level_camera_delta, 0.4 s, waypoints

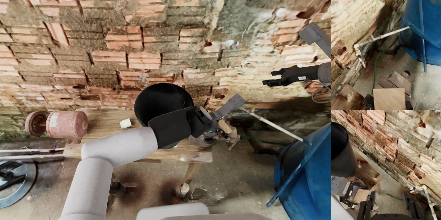R 373 452 428, -48 71 51, 73 0 68, 54. L 251 711 363, 53 79 30, 50 0 -87, 70. Camera 837, 0 84 54, 100 0 0

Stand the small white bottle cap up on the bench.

R500500500500500500501 L458399485506502493501
